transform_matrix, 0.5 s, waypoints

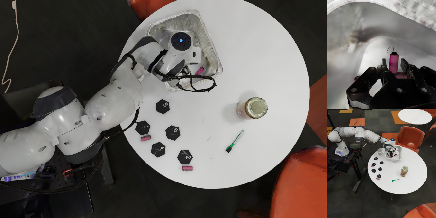R 705 204 18, 0 -1 -100, -45 89 0, 41. Camera 564 -71 1207, 2 9 -100, 96 -28 0
matrix: -0.892 -0.452 -0.001 0.705 -0.452 0.892 -0.005 0.204 0.003 -0.005 -1.000 0.018; gripper: 0.041

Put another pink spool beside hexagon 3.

matrix: -0.892 -0.451 -0.001 0.704 -0.451 0.892 -0.006 0.203 0.003 -0.005 -1.000 0.020; gripper: 0.000
